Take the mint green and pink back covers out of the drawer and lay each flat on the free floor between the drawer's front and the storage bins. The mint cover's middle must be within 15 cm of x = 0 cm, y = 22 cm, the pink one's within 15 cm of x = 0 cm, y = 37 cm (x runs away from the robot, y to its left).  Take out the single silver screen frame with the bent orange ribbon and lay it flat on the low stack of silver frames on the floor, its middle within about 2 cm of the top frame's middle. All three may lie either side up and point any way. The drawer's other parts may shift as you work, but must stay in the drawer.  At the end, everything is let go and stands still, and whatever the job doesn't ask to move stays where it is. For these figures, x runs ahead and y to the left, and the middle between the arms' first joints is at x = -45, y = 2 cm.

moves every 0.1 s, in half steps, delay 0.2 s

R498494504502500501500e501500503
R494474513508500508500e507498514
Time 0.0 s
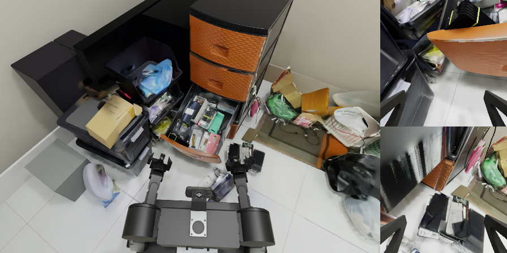C555 R579785390506537593595468506100e595780271 L459787393502536593594531486100e437780274

R483450525517498516500e515496526
R472418540526496520500e522494544
R473394547531496524500e533488560
R471382546533496530500e538484569
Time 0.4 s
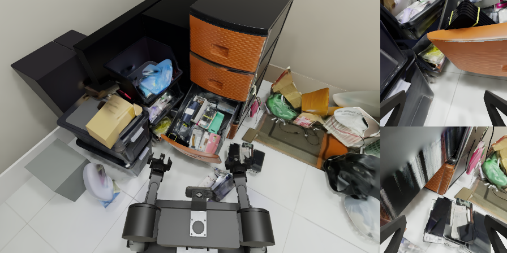C555 R577779394504530595598480503100e597779275 L459787393502536593594531486100e437780274

R466380542531494533500e540478574
R465382539528494536500e542474579
R468386534525496537500e543468582
R468398530519494537500e545460583
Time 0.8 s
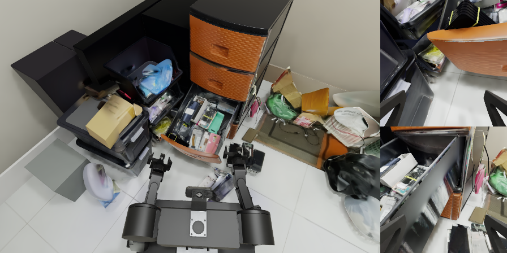C555 R571759402498512599600507501100e603776288 L459787393502536593594531486100e437780274

R468414523512494533500e546454581
R475430517506496531500e545450578
R475446513500496526500e542446573
R479464508493498521500e540442568
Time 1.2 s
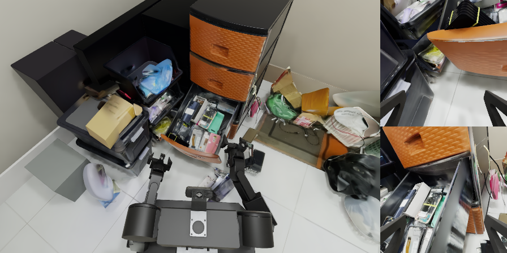C555 R566745408495505600593537503100e610768304 L459787393502536593594531486100e437780274

R483478504489498515500e539440561
R488488497486500507500e536442553
R494498493483502504500e532444547
R495500491484500502500e529448539
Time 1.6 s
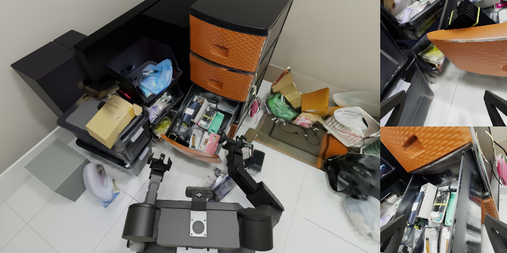C555 R563744409496517598587549495100e617758316 L459787393502536593594531486100e437780274

R503502488488500497500e527452529
R507502488489502495500e523460523
R508502491491502496500e516468518
R502492496e510478511
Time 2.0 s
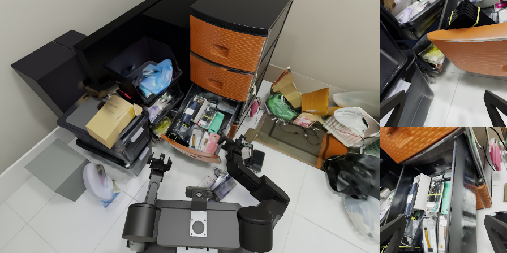C555 R563748406498530595586549486100e621750322 L459787393502536593594531486100e437780274

R505488498e509488504
R504492500
R502490501
R504490502
